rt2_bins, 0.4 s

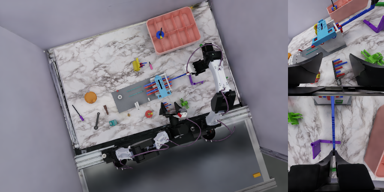R 360 -311 103, -5 53 -85, 100 9 0, 7. L 203 -109 76, 98 -16 -10, -19 -91 -36, 89. Camera 228 49 1462, 5 -1 -100, -29 -96 0

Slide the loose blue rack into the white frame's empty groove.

0 127 129 128 126 126 126 255 128 128 128 128 128 128 1
